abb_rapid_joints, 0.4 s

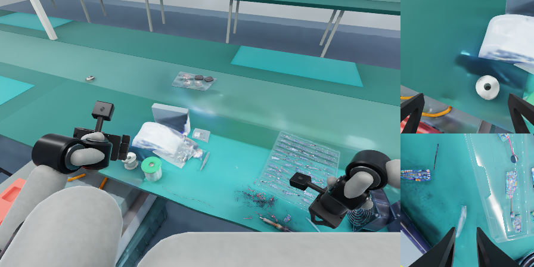R joints -30 80 -65 -128 56 58 8, 286 -271 32, 0 -1 -100, 66 -75 1, 22. L joints 26 46 32 -149 55 69 19, 454 330 166, 73 14 -66, -2 -97 -23, 89. Torso joints 627. Base. Camera 64 63 599, 70 0 -71, 0 -100 0
T_ROB_R: MoveAbsJ [-30.1,80.1,-64.6,-127.6,55.8,57.5,7.9], vmax, fine, tool0;
T_ROB_R: g_MoveTo 22.3;
T_ROB_L: MoveAbsJ [25.8,45.6,32.0,-149.3,54.7,68.7,19.3], vmax, fine, tool0;
T_ROB_L: g_MoveTo 89.0;
Set_torso [626.7];
Set_base [0.0,0.0,0.0];

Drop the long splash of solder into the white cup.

T_ROB_R: MoveAbsJ [-29.0,79.0,-64.6,-126.2,54.8,57.0,7.9], vmax, fine, tool0;
T_ROB_R: g_MoveTo 23.5;
Set_base [-0.2,0.0,0.0];
